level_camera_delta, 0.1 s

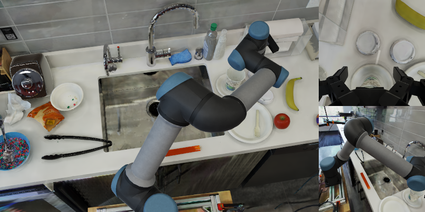R 433 1208 877, 20 97 14, 38 6 -92, 85. Camera 1531, 0 88 48, 100 0 0

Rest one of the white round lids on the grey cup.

R542507530490524519501
